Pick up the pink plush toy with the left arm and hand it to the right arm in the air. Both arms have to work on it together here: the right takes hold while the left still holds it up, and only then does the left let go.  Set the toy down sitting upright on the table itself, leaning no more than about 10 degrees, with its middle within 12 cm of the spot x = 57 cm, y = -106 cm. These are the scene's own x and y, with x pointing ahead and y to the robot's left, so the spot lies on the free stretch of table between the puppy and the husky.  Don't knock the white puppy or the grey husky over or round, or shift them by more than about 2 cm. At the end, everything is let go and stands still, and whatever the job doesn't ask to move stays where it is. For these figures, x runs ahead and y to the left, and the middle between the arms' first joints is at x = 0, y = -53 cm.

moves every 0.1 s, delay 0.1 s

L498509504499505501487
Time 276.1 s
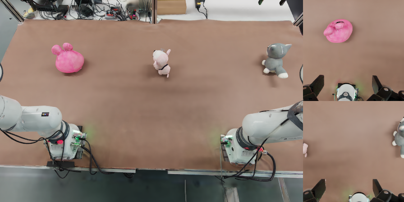C567 R630627420499600493600501496084e631591312 L379633421498599487600503508084e370590315

L497517507498511501487
L494532514497520502488
L491543520497526504500
L489550523496530505500
L490552523496532505500
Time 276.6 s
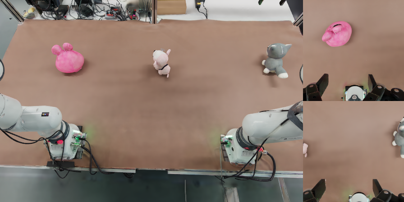C567 R630627420499600493600501496084e631591312 L377642424495599485599504489071e370591317

L490551522495533505500
L490549522496534505500
L489548521496534506500
L489548521496534506500
L489548520496534505500
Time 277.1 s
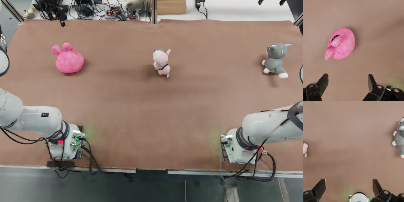C567 R630627420499600493600501496084e631591312 L374663433483597484586507450071e370592325

L489548520496534505500
L488548520496534505500
L487549519496534505500
L487549517496533505500
L486549515495533505500
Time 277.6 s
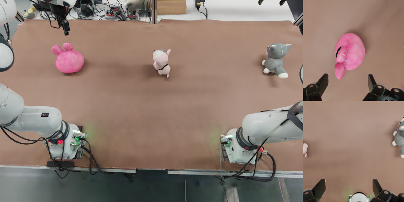C567 R630627420499600493600501496084e631591312 L369682441472595488557507418071e370594331

L486544511496531505500
L486539509496528505500
L487530505498522504500
L487522503498518503500
L490511502499512502500
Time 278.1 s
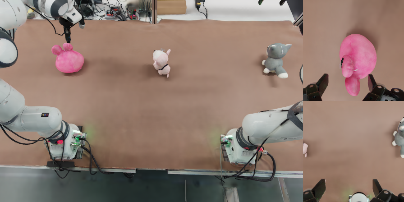C567 R630627420499600493600501496084e631591312 L366698445465593493528504404071e370596335

L492503501500507502500
L494498502501504501500
L495496502501503501500
L495496502501503501500
L495496501
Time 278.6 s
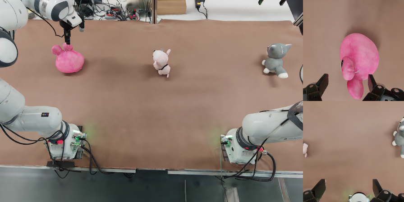C567 R630627420499600493600501496084e631591312 L365702445464593495520503402071e370596336

L496496501
L497497499
L498497499
L499498498
L499498497
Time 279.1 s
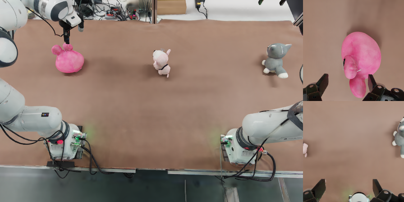C567 R630627420499600493600501496084e631591312 L364701446463593497518503402071e370596336

L500498497
L500498498
hold
hold
hold
hold
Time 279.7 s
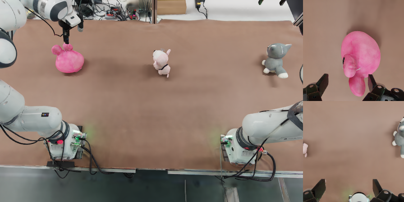C567 R630627420499600493600501496084e631591312 L364701445463593497517504402071e369595335

hold
L497508500
L495514500500499500500
L490525499
L487533499500497500500
L485539500500497500500
L485543501500496500500
L488541503500496500500
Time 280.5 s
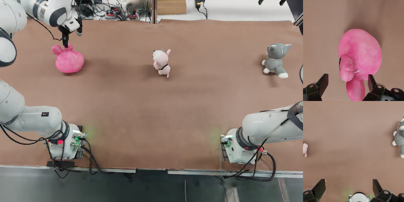C567 R630627420499600493600501496084e631591312 L359708443463593497517504402071e369596336

L491537504500497500500
L494529505500497500500
L496522506
L498515506500497501500
L500510506501497501500
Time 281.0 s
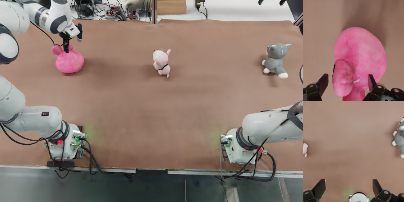C567 R630627420499600493600501496084e631591312 L355719443463593496518503402071e367598340

L501507506501497501500
L501507506
L501507505
L501507505
L502506505500498500460
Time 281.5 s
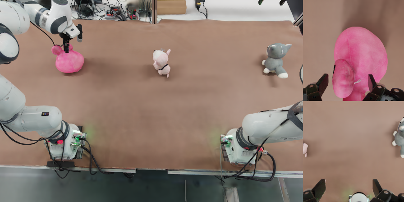C567 R630627420499600493600501496084e631591312 L355719443463593496519504402071e367598340

L502505505500499500460
L501502505500499500460
L501500505500499500460
L501499503500500500461
L501499503500500500465
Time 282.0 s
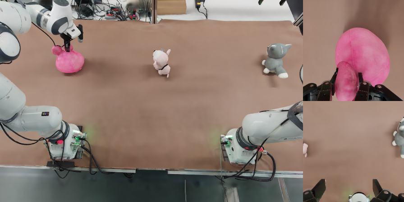C567 R630627420499600493600501496084e631591312 L355721444463593496520504402035e367599342

L501499502500500500465
L501499501499500500465
hold
hold
hold
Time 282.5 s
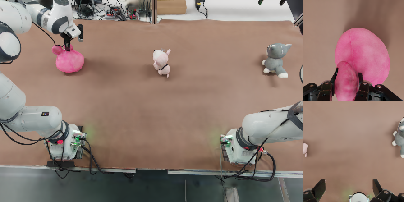C567 R630627420499600493600501496084e631591312 L355721444463593496520504402035e367599342

L501499498
L500499498
L500499498
L500499498
L500499499
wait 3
R493501500501498501488 L501491499
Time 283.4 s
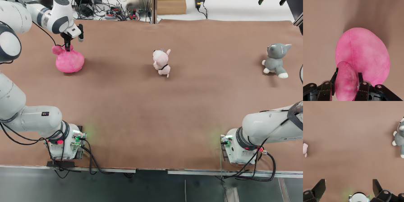C567 R630627420499600493600501496084e631591312 L355721444462593496520504402035e367599343

R487501499502496501488 L501483499
R472503498503492503488 L504467498500499500490
R460504497505489504500 L507452497
R444506495507485506500 L514442494501489499490
R434506491509482507500 L519437491501480499490
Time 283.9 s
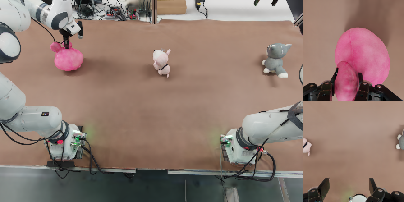C567 R623628421497600495600503502072e630591311 L356714445462592494523503403035e368598341

R429506487510480508500 L527440490501472499490
R428506485510479509500 L533447491501469499490
R429507485510479509500 L541457492501467499490
R430508486510479509500 L545465493501467499490
R430508487510479508500 L549474494501466499490
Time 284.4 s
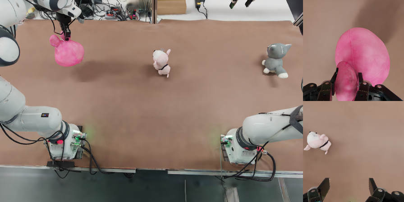C567 R595629421488599504596510528072e628590305 L367692441466592482554504416035e370597338

R430508488510479508500 L552482496501466499490
R430508488509479508500 L554489498501466499490
R430507489509479509500 L556493499500466499490
R430507489509479509500 L556494499500465499490
R430506491510479509500 L556494499500465499490
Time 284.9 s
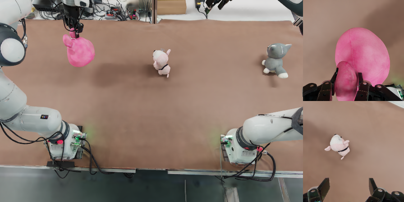C567 R567632419477597511583514553072e626590302 L387684436476592470584505446035e374598341

R429506492510479509500 L556493499500465499490
R428507493509479509500 L556492498500465499490
R427507494509479509500 L556491498500465499490
R427508496509479509500 L556491498500465499490
R426508497509479509500 L556491498500465499490
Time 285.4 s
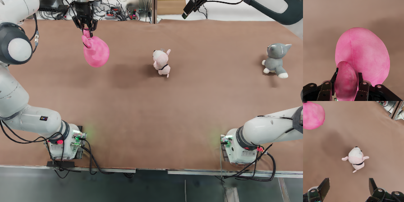C567 R540634416465592515565513575072e623590303 L409681432491593463599504487035e377601345

R425508497509479509500 L556491498500465499490
R425509498508479509500 L556491497500465500490
R424509499508479509500 L556491497500465500490
R424511500508479509500 L556491498500465499490
R423513501508479510500 L556491499501465499490
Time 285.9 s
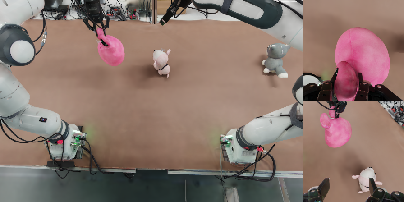C567 R513639415453587514542508590072e618592311 L431677427507592462595505530035e380601345

R424518502508478510500 L550492500501468499490
R425522503508478510500 L544491499501470499490
R434524504507482508500 L534492499502476499490
R442525505505487507500 L525493499502480499490
R455521506503492505500 L513495499502486499490
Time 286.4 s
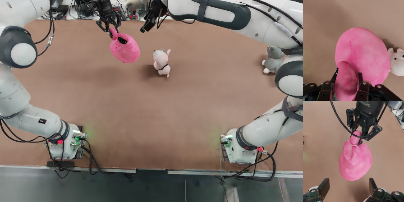C567 R488649415443581510518501598072e611597323 L449675426519592466580506560035e382601344

R466516506502495504500 L504497499502491499490
R479507506502497502500 L499498499501493499490
R489499505 L498499499501495499490
R494495504 L498499499501495499490
R497494503 L498499499501495498490
